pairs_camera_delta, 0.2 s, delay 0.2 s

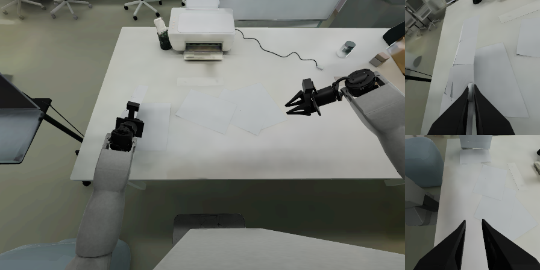R 341 -103 649, -72 26 64, 8 -89 45, 31. L -307 -61 740, -18 -37 91, 94 20 27, 10. Base. Head 0 63. Camera 786, 1 -45 -89

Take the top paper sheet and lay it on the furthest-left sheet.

R: position x=+0 y=+1 z=+1 rotation rx=-0.2 ry=+0.0 rz=-0.2 grip=+1 | L: position x=+69 y=+35 z=+73 rotation rx=-1.5 ry=+9.0 rz=-9.3 grip=-10
